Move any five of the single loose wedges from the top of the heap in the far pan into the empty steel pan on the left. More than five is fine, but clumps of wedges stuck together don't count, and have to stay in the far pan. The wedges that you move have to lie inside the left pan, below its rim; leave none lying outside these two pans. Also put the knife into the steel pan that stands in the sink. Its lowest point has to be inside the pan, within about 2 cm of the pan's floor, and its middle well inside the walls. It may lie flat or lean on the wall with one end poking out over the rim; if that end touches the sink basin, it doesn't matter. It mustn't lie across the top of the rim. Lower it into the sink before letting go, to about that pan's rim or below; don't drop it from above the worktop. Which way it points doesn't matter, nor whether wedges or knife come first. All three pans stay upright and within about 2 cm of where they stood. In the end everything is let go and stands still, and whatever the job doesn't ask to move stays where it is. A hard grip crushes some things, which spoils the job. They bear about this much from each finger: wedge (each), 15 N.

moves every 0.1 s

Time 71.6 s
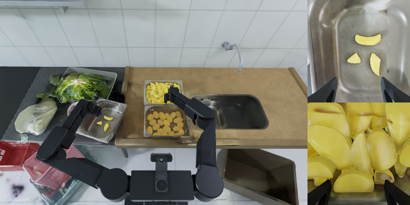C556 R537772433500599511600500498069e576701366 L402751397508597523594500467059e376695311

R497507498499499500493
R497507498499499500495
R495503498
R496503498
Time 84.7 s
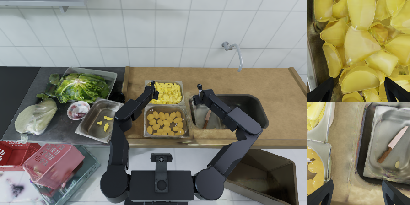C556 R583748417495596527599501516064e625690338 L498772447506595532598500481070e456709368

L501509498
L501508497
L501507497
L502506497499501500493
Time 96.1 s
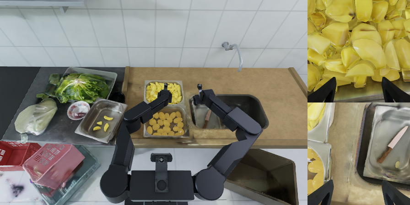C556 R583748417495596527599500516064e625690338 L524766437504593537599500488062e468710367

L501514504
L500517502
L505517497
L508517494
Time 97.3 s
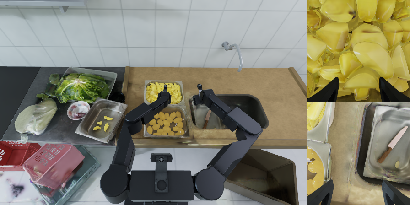C556 R583748417495596527599500516064e625690338 L524773438504593538599501488055e470714367

L502502498
hold
hold
L500501500500500500494
L500500500500500500494
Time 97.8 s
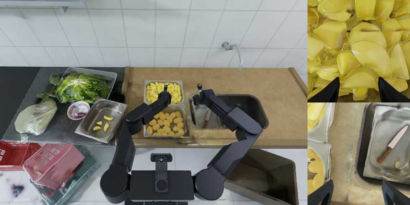C556 R583748417495596527599500516064e625690338 L524773438504593537599500488051e470714367

hold
hold
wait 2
L500500500500500500495
L500500500500500500495
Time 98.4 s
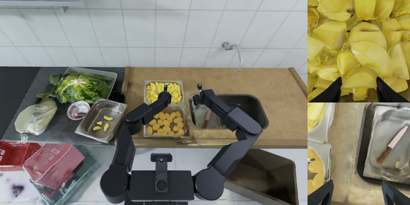C556 R583748417495596527599500516064e625690338 L524773438504593537599500488046e470714367

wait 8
L499495501
L498491502
L498483503
L497477503
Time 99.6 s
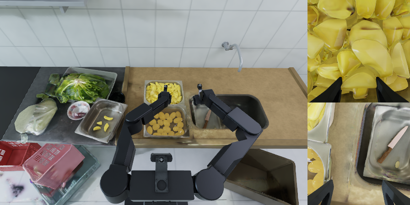C556 R583748417495596527599500516064e625690338 L524773437504593536599500488046e470713367

L496464504
L497450506
L494460508504500500500
L491479508503499500500
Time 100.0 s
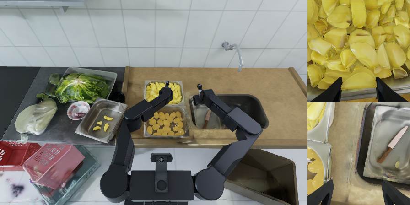C556 R583748417495596527599500516064e625690338 L525760437504593538599501487046e470706367

L490494505
L491496504
L491496504
L491496504
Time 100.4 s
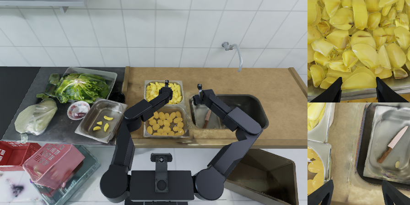C556 R583748417495596527599500516064e625690338 L524759438504592538599501488046e469706367

L493497503
L497498502
hold
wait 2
L481498497500502500500
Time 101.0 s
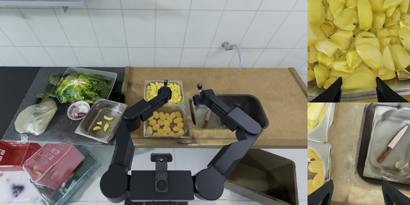C556 R583748417495596527599500516064e625690338 L523759438504593538599501488046e466706367

L463497494
L440495492500503500500
L434494490500504500500
L437493485501506499500
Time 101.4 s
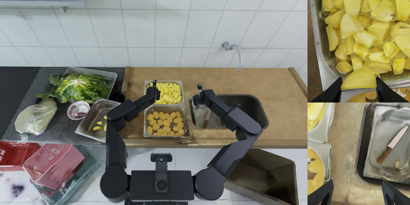C556 R583748417495596527599500516064e625690338 L499757436504593538599501485046e443706366

L441493482501506499500
L442494480500506499500
L441494480500505499500
L440495479500504499500
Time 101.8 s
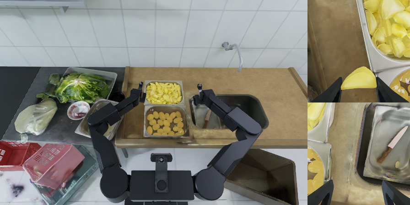C556 R583748417495596527599500516064e625690338 L474755429507592538598502478046e417705357

L440497477500505499500
L440499475500505499500
L439501474499504499500
L440503474499503500500
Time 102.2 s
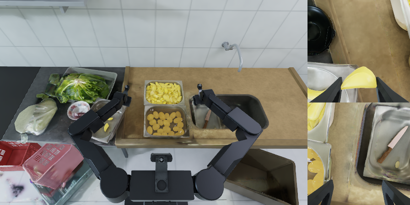C556 R583748417495596527599500516064e625690338 L449754420509593536596501472046e397704342

L440504475500503500500e459506456
L443518476500503499500e465511458
L444531478500502499500
L454546483
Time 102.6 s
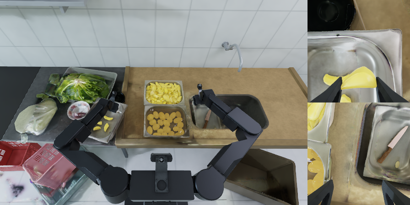C556 R583748417495596527599500516064e625690338 L429761412513592537594500466046e384706327

L464555488
L478550492
L483543493497499502500
L489524498e500513498
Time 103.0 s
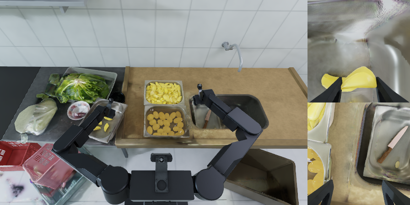C556 R583748417495596527599500516064e625690338 L422775409514592536594499466046e382711324

L492515499e500510499
L499508500500499500513
L501502502501500500513
L502501502500501500509
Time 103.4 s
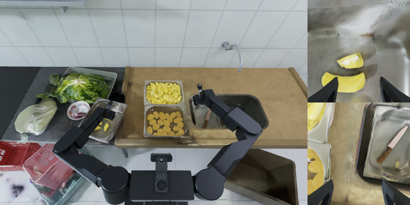C556 R583748417495596527599500516064e625690338 L420780408512593535594500467057e382713323

L502501501
L501501502
L501501502
L501501502
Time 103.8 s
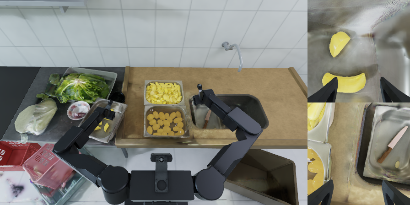C556 R583748417495596527599500516064e625690338 L420779408513593535594500467058e382713323

L501502501
L502502501
L503502500
L503501500
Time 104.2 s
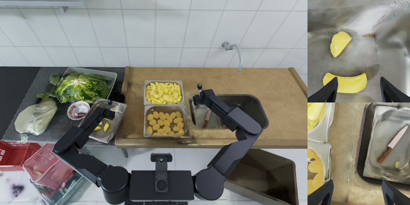C556 R583748417495596527599500516064e625690338 L420780409512593535594500467058e382713324

L503500500
hold
hold
L504482502
L506463503
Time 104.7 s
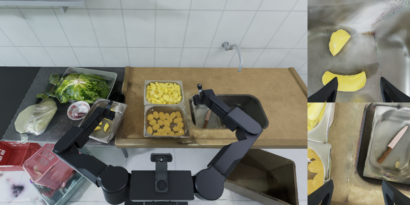C556 R583748417495596527599500516064e625690338 L420779408511594532594500467058e382712324

L510443507
L512427511504500499500
L511434509504500498500
L510447506503501498500e500487500
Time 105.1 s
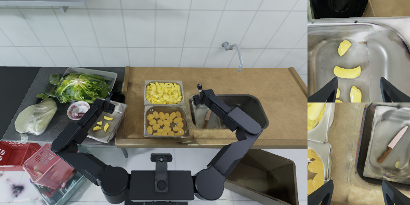C556 R583748417495596527599500516064e625690338 L422758410511594534595501467058e382707324

L506471502
L505484503
L503493501
L503493501
L503493501
L503493501
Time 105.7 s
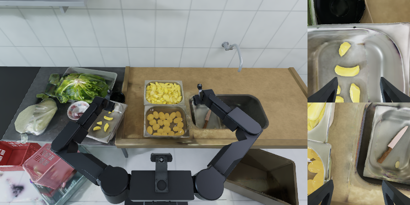C556 R583748417495596527599500516064e625690338 L423753411511593535594501467058e382706324

L502494501
L502497500
hold
hold
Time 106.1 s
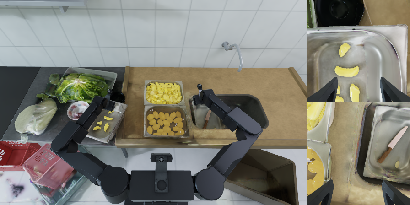C556 R583748417495596527599500516064e625690338 L424752411512593535594500467058e382705324

hold
hold
hold
hold
